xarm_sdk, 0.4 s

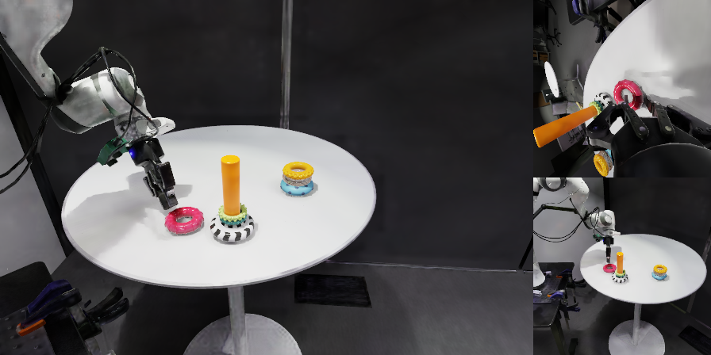R 467 156 44, -2 -59 -80, -1 80 -59, 40. Camera 184 -486 482, 61 63 -48, 72 -69 0
arm.set_servo_cartesian([467.4, 155.6, 43.6, -143.5, -1.3, -180.0])
arm.set_gripper_position(402)

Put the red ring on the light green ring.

arm.set_servo_cartesian([476.4, 150.5, 26.6, -144.0, -0.3, -179.0])
arm.set_gripper_position(310)
